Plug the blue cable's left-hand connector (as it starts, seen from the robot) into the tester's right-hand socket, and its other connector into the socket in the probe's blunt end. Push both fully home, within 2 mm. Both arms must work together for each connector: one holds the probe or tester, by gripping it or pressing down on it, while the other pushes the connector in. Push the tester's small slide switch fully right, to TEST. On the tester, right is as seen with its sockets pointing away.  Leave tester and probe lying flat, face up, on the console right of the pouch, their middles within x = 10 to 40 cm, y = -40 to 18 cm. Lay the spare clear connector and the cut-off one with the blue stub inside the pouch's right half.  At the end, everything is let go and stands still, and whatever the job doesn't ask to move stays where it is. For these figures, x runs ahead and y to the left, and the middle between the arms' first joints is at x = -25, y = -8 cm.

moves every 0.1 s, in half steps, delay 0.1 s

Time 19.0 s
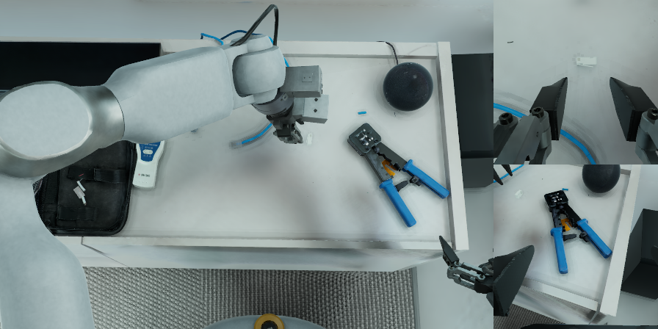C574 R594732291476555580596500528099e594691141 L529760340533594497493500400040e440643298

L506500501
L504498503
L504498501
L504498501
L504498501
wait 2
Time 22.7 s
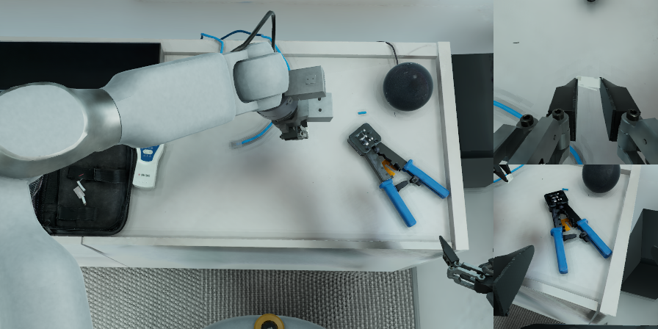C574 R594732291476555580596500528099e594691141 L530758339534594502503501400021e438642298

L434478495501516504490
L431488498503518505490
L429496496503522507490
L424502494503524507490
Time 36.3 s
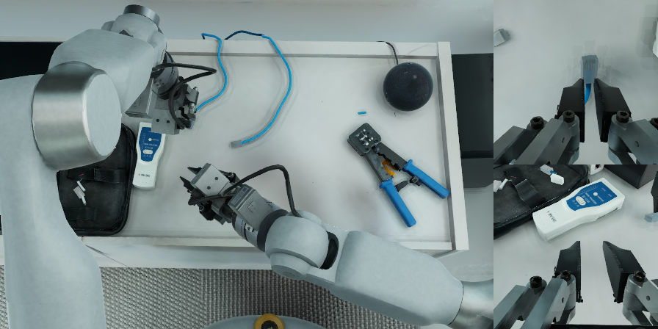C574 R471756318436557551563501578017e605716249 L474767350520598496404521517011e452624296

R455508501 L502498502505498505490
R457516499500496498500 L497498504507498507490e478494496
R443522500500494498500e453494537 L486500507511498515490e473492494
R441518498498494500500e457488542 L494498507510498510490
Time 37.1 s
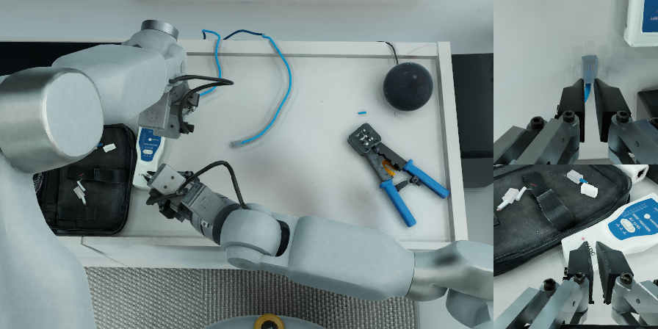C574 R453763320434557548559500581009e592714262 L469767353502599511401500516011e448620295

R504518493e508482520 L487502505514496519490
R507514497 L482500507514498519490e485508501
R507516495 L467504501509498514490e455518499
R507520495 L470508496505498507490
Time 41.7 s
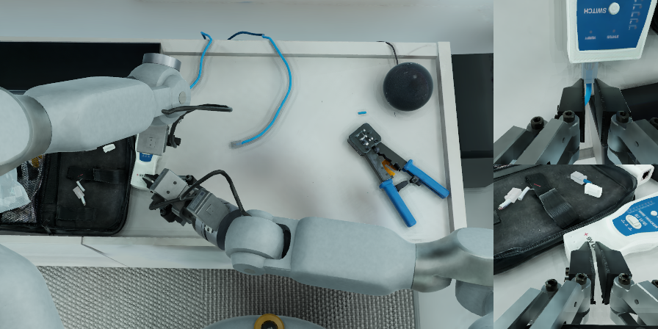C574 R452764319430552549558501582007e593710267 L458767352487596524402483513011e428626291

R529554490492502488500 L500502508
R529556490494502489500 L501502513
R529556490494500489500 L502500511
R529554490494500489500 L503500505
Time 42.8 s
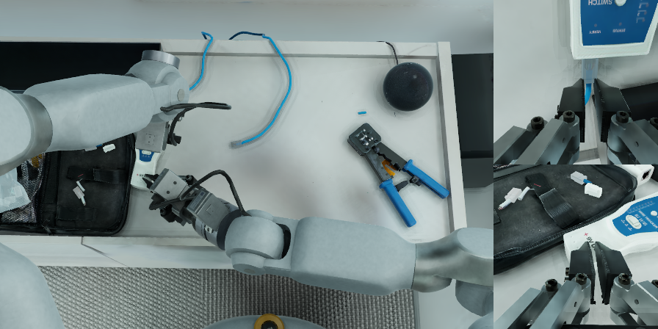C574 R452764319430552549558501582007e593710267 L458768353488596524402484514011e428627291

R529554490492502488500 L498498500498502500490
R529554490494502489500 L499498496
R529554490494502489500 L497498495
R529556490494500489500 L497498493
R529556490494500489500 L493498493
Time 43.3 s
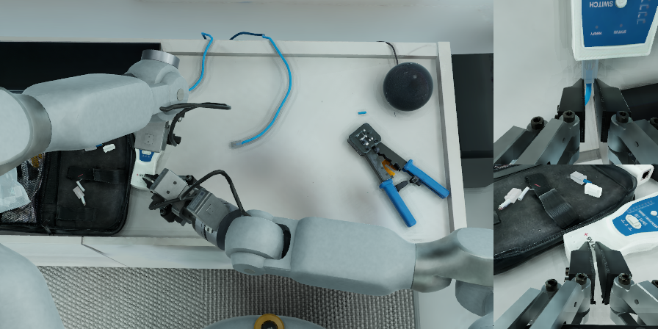C574 R452764319430552549558501582007e593710267 L459768353489597524402485515011e428627291

R529554490492502488500 L493498494
R529554490492502488500 L491500494
R529556490494502489500 L491500494
R529556490494500489500 L492500490
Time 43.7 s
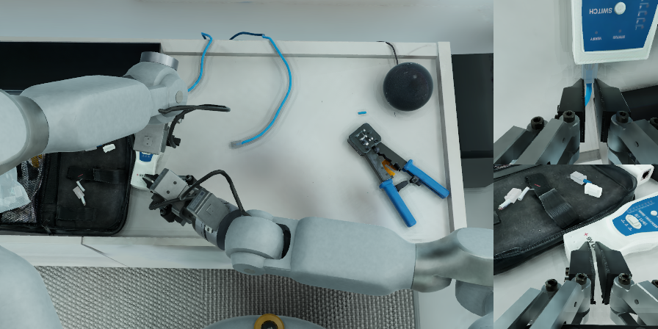C574 R452764319430552549558501582007e593710267 L459768352489597524402485515011e427626291

R529554490494500489500 L493500486
R529554490492502488500 L493502482
R529556490492502488500 L492504478
R529556490494502489500 L492506478
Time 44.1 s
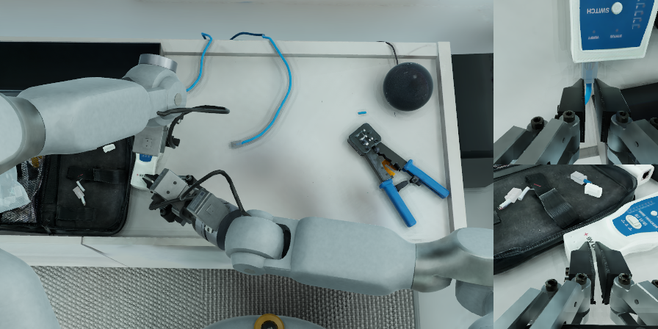C574 R452764319430552549558501582007e593710267 L458767352489596526402485514011e427626290

R529554490494502489500 L491508474
R529554490494502489500 L500500500500500500490
R529556490492502488500
R529556490492502488500
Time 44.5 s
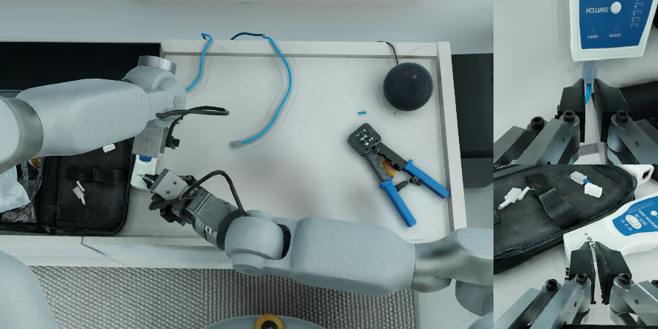C574 R452764319430552549558501582007e593710267 L458766352489596526402485514011e426625290

R529554490494500489500
R529554490494500489500
R529556490492502488500 L498504500498500500491
R529556490492502488500 L498508502495500497490
R529554490494502489500 L498508502
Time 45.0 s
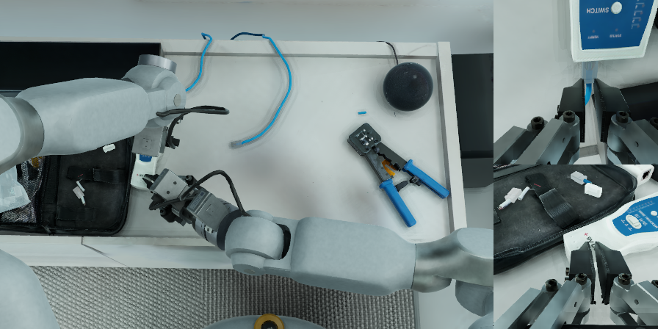C574 R452764319430552549558501582007e593710267 L458767352490596525402486514011e426626290

R529554490494500489500 L496506507
R529554490494500489500 L498504510
R529556490492502488500 L500500508
R529556490492502488500 L501498504
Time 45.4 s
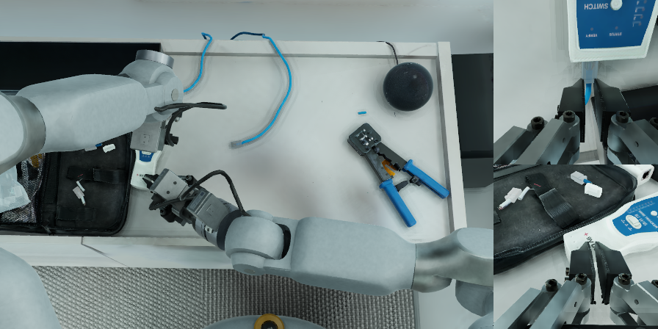C574 R452764319430552549558501582007e593710267 L458768353490597524402487514011e427627291

R529554490494502489500
R529554490494502489500
R529554490494502489500
R529556490492502488500
R529554490492500488500
R529554490494500489500
R529554490494502489500
R529556490494502489500
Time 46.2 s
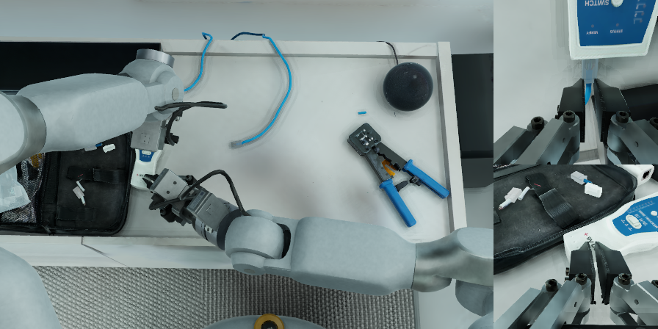C574 R452764319430552549558501582007e593710267 L458768353490597524402487514011e427627291

R529556490494502489500
R529554490492502488500
R529554490492502488500
R529554490494502489500 L498500498
R529554490494500489500 L497500493498500502491
R529556490494500489500 L496500491
R529556490494502489500 L496500491
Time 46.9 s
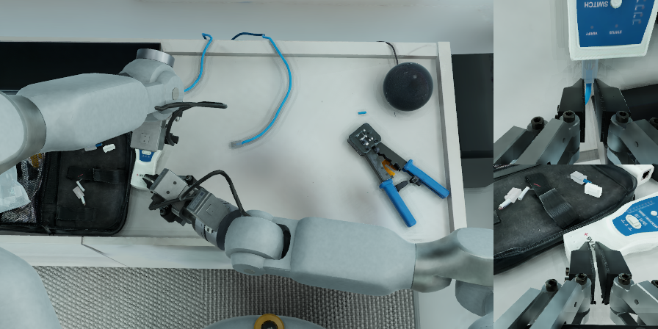C574 R452764319430552549558501582007e593710267 L458768353490597523402487515011e427627291

R529554490492502488500 L494500491
R529554490492502488500 L492502490
R529554490494502489500 L492502490
R529554490494502489500 L495504487
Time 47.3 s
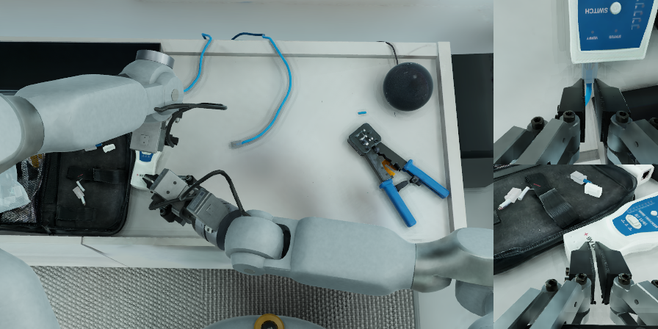C574 R452764319430552549558501582007e593710267 L458767352490597523402487515011e426626290

R529556490494502489500 L493504482
R529556490494500489500 L494506478
R529554490494500489500 L495508476
R529554490492502488500 L500500500500500500491
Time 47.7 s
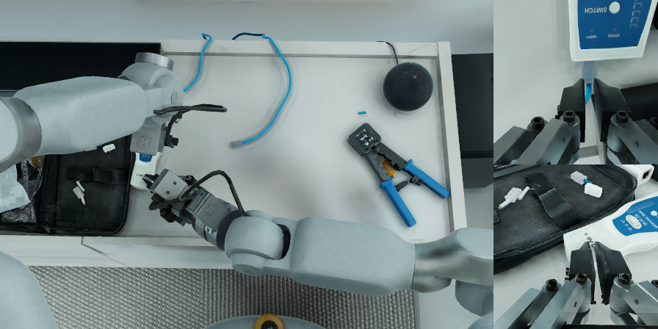C574 R452764319430552549558500582007e593710267 L458767352490596525402487514011e426626290

R529556490492502488500
R529556490494502489500
R529554490494502489500
R529554490494502489500
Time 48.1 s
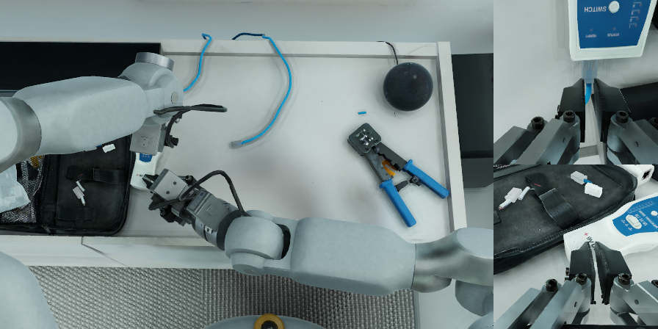C574 R452764319430552549558501582007e593710267 L458767352490596525402487514011e426626290

R529556490492502488500 L499504496498500498491
R529556490492502488500 L497506493495500495491
R529554490494502489500 L493506493
R529554490494500489500 L493506494
R529554490494500489500 L495508493
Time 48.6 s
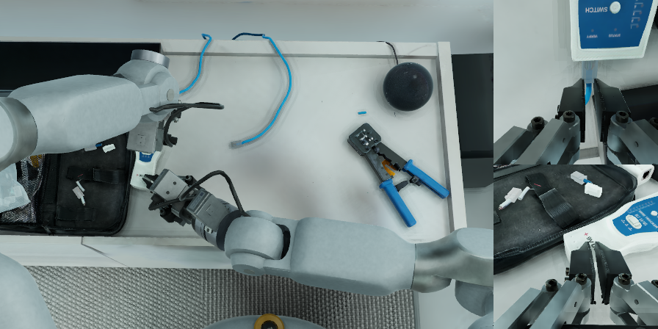C574 R452764319430552549558501582007e593710267 L458767352493597523402489515011e425626290

R529556490492502488500 L495508493
R529556490492502488500 L498508491
R529554490494502489500 L498510491
R529554490494502489500 L496510491
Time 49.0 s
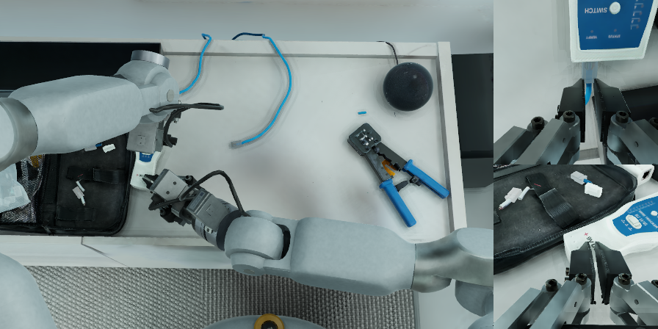C574 R452764319430552549558501582007e593710267 L458767352493597523402489515011e425626290

R529554490494502489500 L496510491
R529554490494502489500 L498508491
R529556490492500488500 L498508491
R529556490492500488500 L499506494
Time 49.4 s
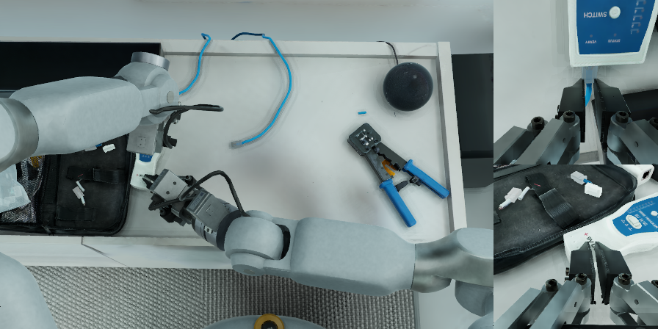C574 R452764319430552549558501581007e593710267 L458768351493597523402489515011e425627290

R529554490494502489500 L499506494
R529554490494502489500 L499506494
R529556490494502489500 L499504494
R529556490494502489500 L499504494
R529554490492502488500 L499504494
R529554490492502488500 L499504496
R529554490494500489500 L499504496
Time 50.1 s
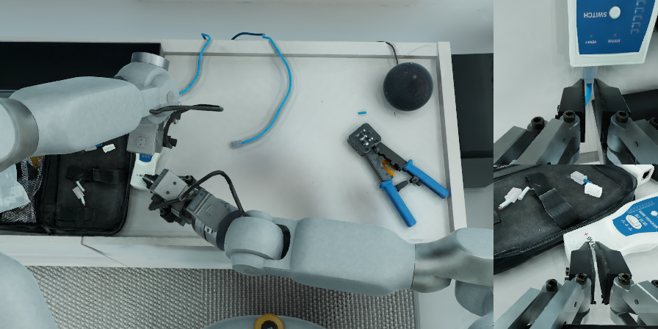C574 R452764319430552549558501581007e593710267 L458768351493597523402489515011e425627290

R529554490494500489500 L498504491
R529556490494500489500 L499502487
R529556490492502488500 L497502483
R529554490492502488500 L496502479
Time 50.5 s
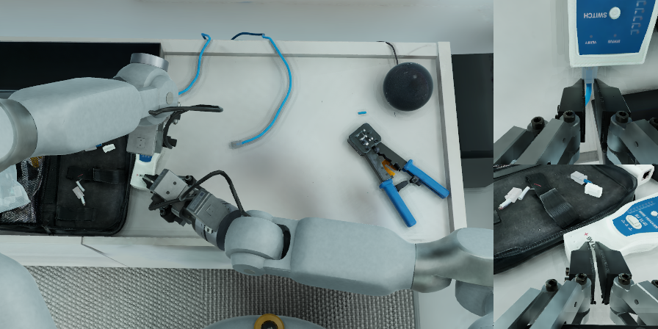C574 R452764319430552549558501582007e593710267 L458768351493597523402489514011e424627290

R529554490494502489500 L497500485
R529554490494502489500 L497500483
R529556490494500489500 L498500481
R529556490494500489500 L496502479
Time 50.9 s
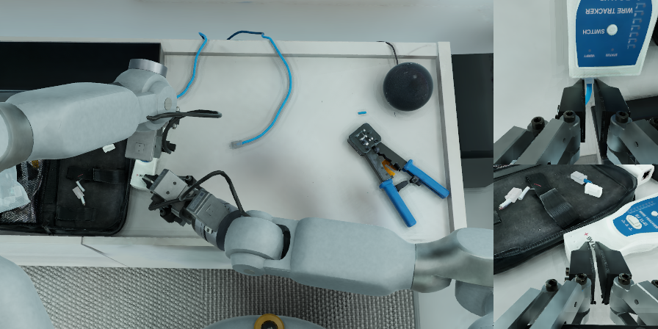C574 R452764319430552549558501582007e593710267 L458768349493597524402489514011e423626289

R529554490492502488500 L497502485
R530556492492502488500 L497502487
R530556492494502489500 L496502489
R530554492494502489500 L496502489
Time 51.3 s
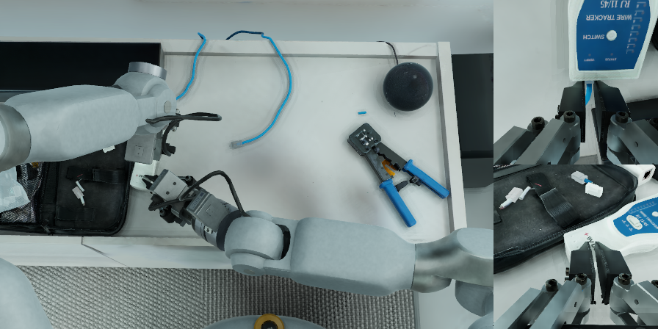C574 R452764319430552549558501582007e593710267 L458768348493597524402489514011e423626289

R530554492494502489500 L496502489
R530556492494502489500 L496502489
R530556492494502489500 L496502489
R530554492494502489500 L496504489
R524538495494502489500 L496504489498500502514
R515524495494502489500 L496502489498500502513
R517506497494502489500 L499486494496498499511
R516488499495500493500 L502468500495496497500
R539476500497500495505 L502460502487492493500
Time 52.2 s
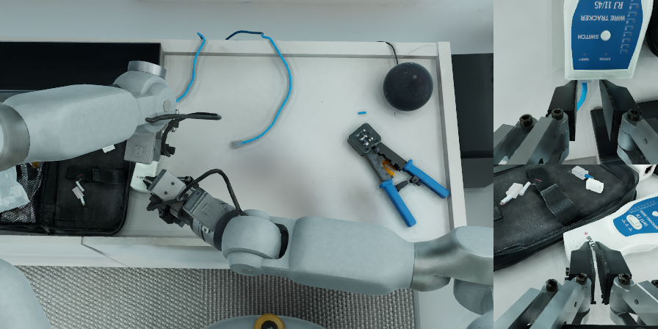C574 R453764318433556548558500581007e594709267 L457767347493597522401490514022e423625288

R555462499500500498505 L503458505482488490500
R544464497 L501464515487488491500
R542472496500500502517 L500472518493490494500
R546478495498500502517e547470499 L502478511493492494500
